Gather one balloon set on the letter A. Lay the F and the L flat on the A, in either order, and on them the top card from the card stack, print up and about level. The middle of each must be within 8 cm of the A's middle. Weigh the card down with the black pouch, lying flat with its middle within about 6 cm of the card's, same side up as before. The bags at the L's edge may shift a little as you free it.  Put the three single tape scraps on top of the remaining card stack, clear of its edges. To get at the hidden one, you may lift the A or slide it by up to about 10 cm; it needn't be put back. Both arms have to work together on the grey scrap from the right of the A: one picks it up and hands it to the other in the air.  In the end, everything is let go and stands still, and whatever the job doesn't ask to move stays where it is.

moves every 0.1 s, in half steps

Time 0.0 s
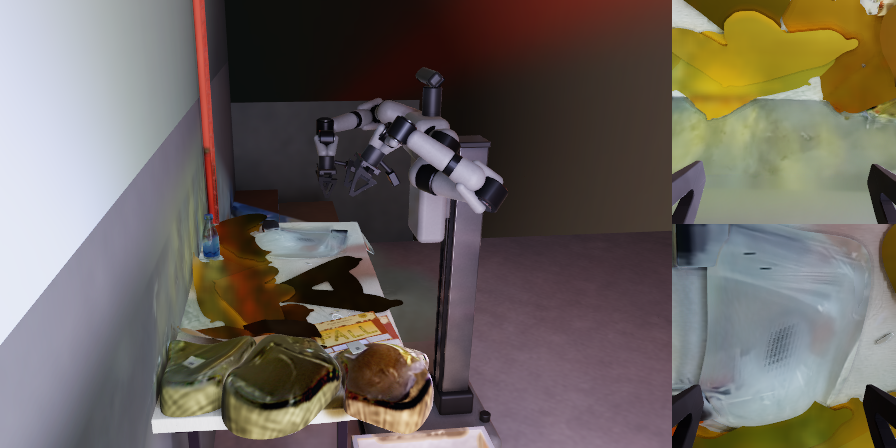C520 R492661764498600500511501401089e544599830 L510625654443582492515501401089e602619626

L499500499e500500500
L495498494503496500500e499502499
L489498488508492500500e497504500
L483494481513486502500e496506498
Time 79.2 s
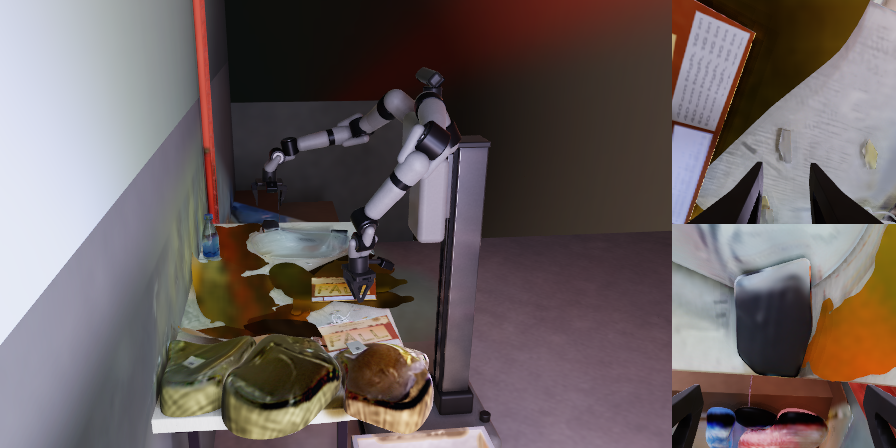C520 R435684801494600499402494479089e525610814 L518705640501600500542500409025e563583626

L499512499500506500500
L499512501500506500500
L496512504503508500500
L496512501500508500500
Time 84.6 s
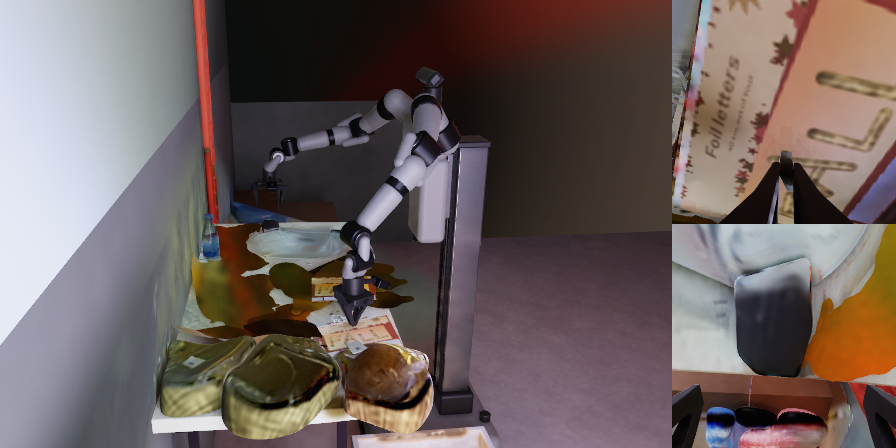C520 R435684801494600499402494479089e525610814 L513701595500600499555499416007e556590626

L502522496
L500516497
L500512497
L500510497
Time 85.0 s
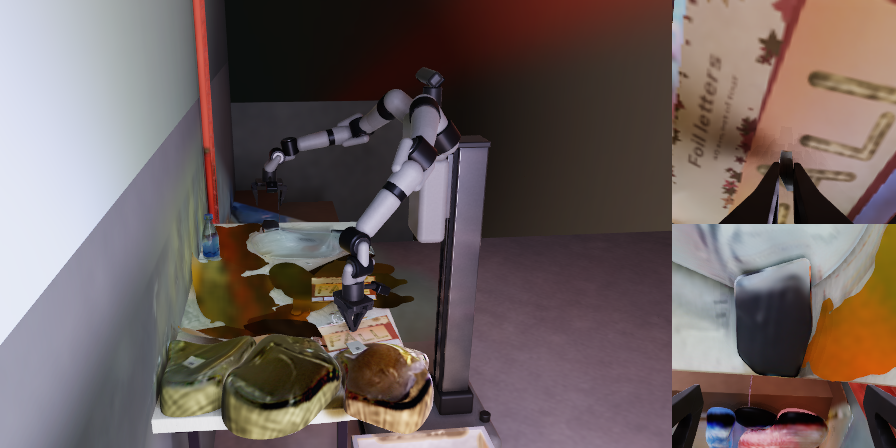C520 R435684801494600499402494479089e525610814 L513704594500600499555499416007e554593627

L500512497
L500512497
L500510500
L501506501
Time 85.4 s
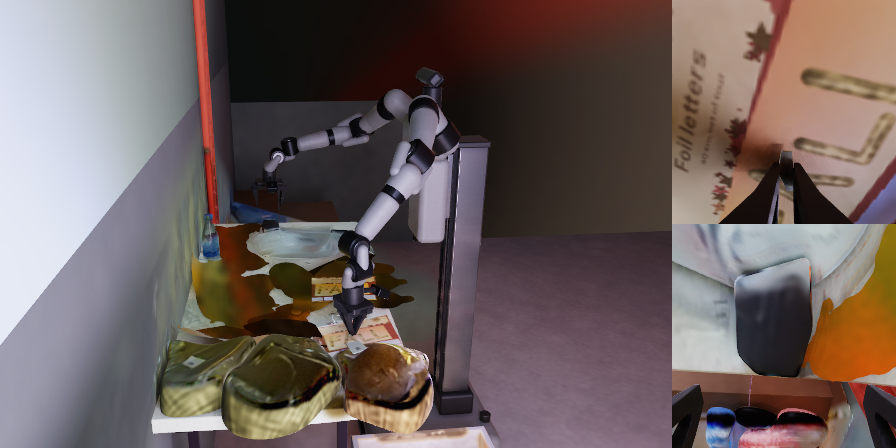C520 R435684801494600499402494479089e525610814 L513705593500600499555499416007e553595627

L503502503
L500500503
hold
hold
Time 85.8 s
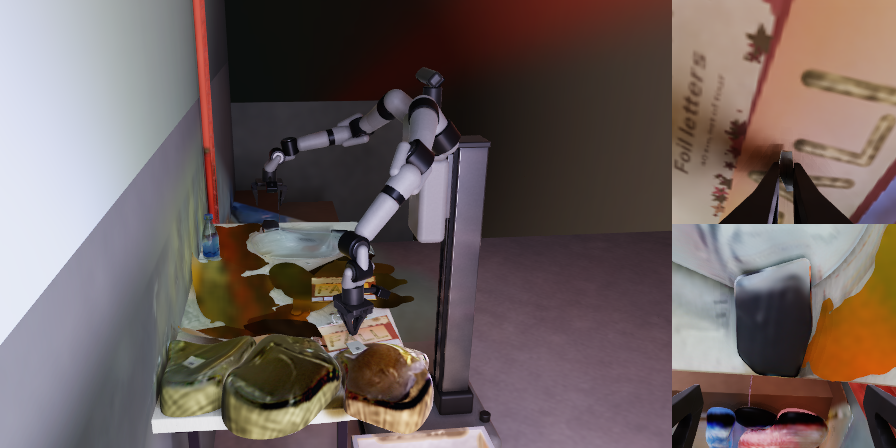C520 R435684801494600499402494479089e525610814 L513706593501600499555499416007e553595627

L500502503500500500511
L501500501500500500511
L501500501500500500507
hold
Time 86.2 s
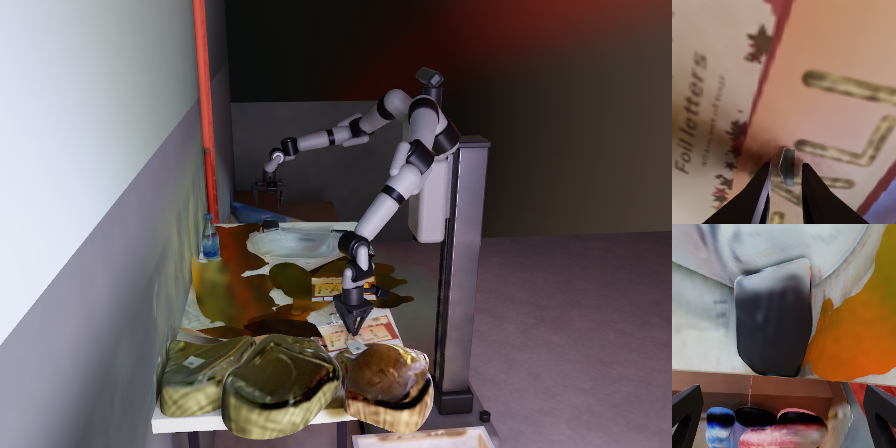C520 R435684801494600499402494479089e525610814 L513706593501600500554499416016e554594627

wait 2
L504468513
L506436524
L505412517496498501508
L507406510496498501508
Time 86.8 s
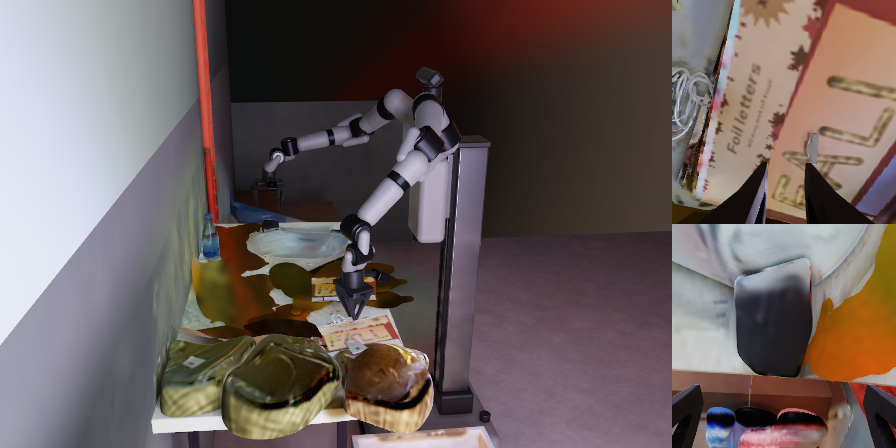C520 R435684801494600499402494479089e525610814 L513694599501600500554500416021e559585626

L508444506497498500505
L506480497
L507500496
L506502500
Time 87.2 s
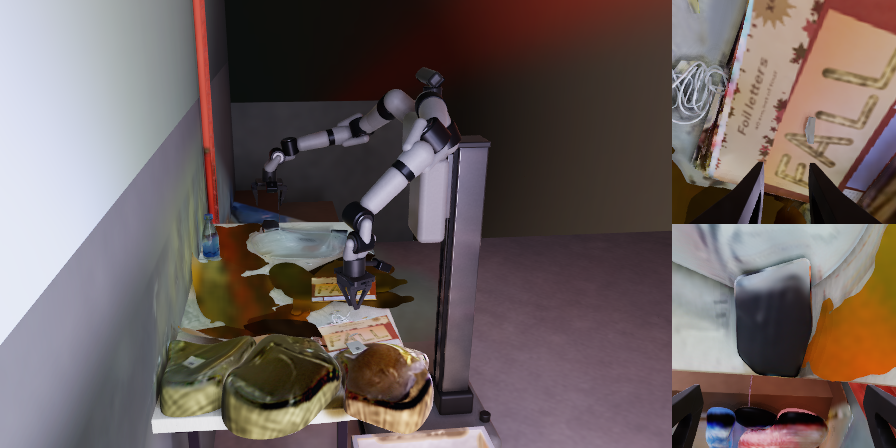C520 R435684801494600499402494479089e525610814 L514689599500600499554499416024e563580626

L504502499
L504502499
hold
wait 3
L500508506501498501500e501504499
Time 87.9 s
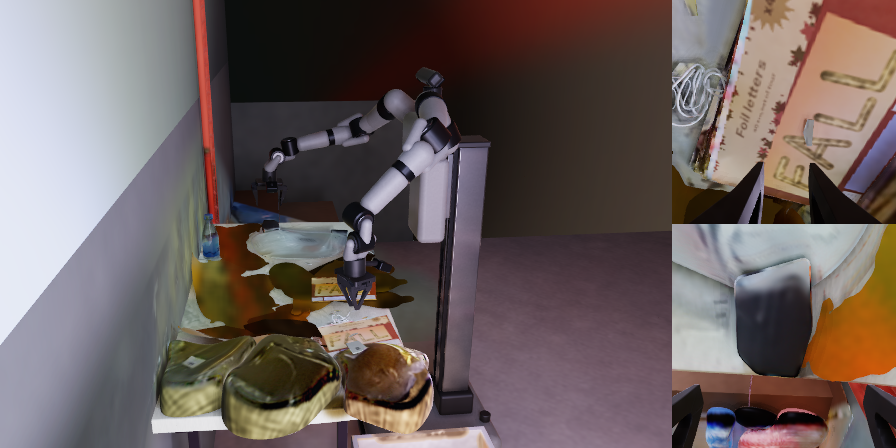C520 R435684801494600499402494479089e525610814 L514690600500600499555499416024e563581626

L496526525503494506500e510510493
L493544549504484510500e522516488
L498554566505474512500e529518485
L510552571504466507500e536518484
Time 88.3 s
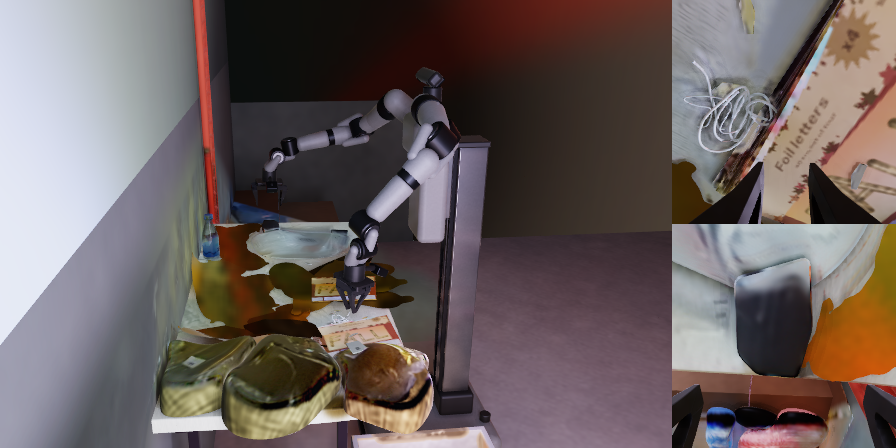C520 R435684801494600499402494479089e525610814 L512698611493600501565505424024e567583624

L526544568501460499500e538514485
L538534560500458494500e535508488
L545524551501460489500e530504492
L545514538499468487500e524500494
